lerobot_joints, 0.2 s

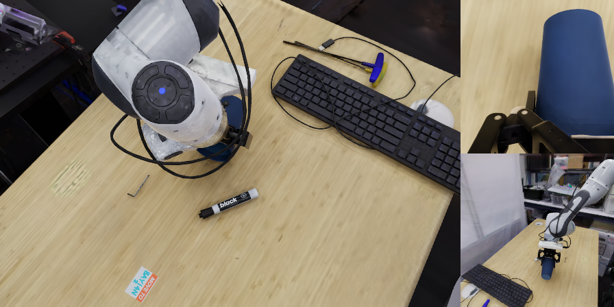R joints -10 44 22 -112 14 149 63, 551 188 53, -15 38 -91, 94 35 -1, 79. Camera 819 -70 696, -31 33 -89, 75 66 -1
{"j1.pos": -9.9, "j2.pos": 44.1, "j3.pos": 22.4, "j4.pos": -112.2, "j5.pos": 14.0, "j6.pos": 148.9, "j7.pos": 62.8, "grip.pos": 91}

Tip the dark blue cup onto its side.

{"j1.pos": -9.7, "j2.pos": 43.4, "j3.pos": 22.3, "j4.pos": -112.9, "j5.pos": 13.9, "j6.pos": 149.1, "j7.pos": 63.1, "grip.pos": 44}
